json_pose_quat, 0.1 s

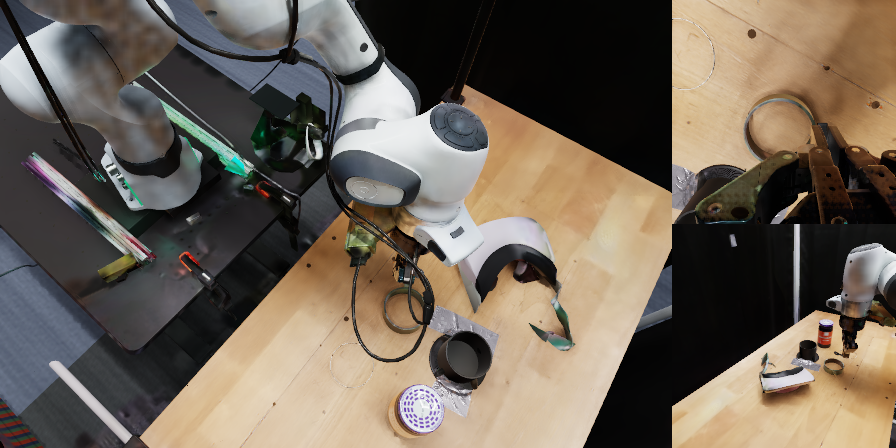R 493 137 108, 1 -10 -100, -52 85 -9, 7. Camera 593 -157 807, -31 36 -88, 75 66 1
{"arm": {"position": [0.493, 0.137, 0.108], "rotation": [0.006, 0.271, -0.961, 0.049], "gripper": 0.007}}

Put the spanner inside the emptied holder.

{"arm": {"position": [0.548, 0.129, 0.103], "rotation": [-0.002, 0.165, -0.986, 0.030], "gripper": 0.000}}
